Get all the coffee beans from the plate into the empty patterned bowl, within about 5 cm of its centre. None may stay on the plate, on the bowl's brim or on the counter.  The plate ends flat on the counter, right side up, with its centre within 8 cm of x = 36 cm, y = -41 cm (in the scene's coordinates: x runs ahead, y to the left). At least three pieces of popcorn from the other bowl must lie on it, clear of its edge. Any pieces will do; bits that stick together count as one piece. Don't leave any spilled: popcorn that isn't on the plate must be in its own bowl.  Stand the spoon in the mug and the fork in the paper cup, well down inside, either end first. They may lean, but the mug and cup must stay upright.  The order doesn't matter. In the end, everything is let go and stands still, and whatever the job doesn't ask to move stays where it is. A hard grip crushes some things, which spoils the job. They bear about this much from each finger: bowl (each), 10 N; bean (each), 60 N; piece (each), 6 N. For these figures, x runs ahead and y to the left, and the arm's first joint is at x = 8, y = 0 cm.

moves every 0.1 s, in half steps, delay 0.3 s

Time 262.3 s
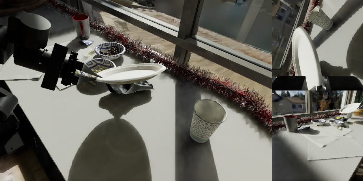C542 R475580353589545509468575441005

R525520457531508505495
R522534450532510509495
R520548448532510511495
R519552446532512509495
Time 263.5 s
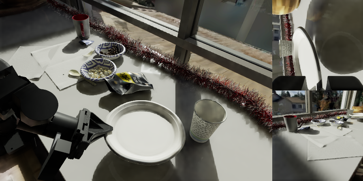C542 R485598321586552502450584481005

R507530491514500502495
R505530495512498502495
R503536493511500502495
R501536496511500502495
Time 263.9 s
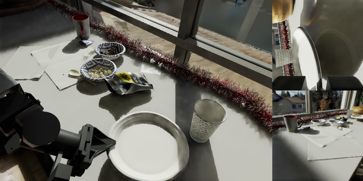C542 R487604315585552501449585487005

R500530498511498502495
R498530498511498504495
R500528498509498503495
R500528500508498501495
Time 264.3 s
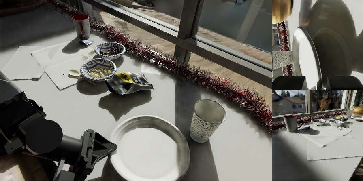C542 R488607314586552502449585488005

R498526500509498503495
R496524503509498503495
R498520502509498503495
R499518504509498503495
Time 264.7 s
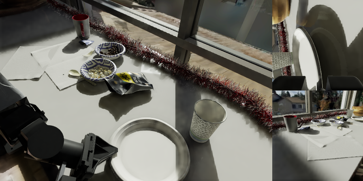C542 R488610313586551502449585488005

R498516502509498503495
R498514502508498501495
R498514502506498501495
R499514504509498503495
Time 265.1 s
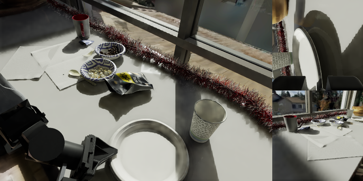C542 R488611313585552502449585489005

R499512504507498503495
R500504502
hold
hold
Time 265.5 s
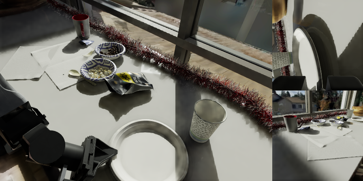C542 R488612313585552503448585490005

hold
hold
hold
hold
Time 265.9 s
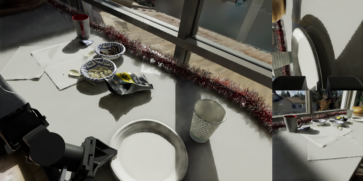C542 R488613314585552504448585491005

R502500500500500500519
R502498500500500500519
R502498500500500500516
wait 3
R495492497496502499500
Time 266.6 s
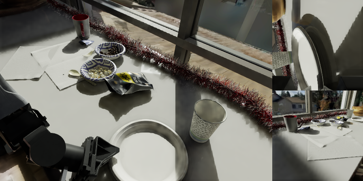C542 R488612314585552505448585492024

R489482496493502495500
R475476494495502495500
R458472493493502495500
R454446491493500495500
R458420493490496491500
R469390507485492492500
R481368517479488495500
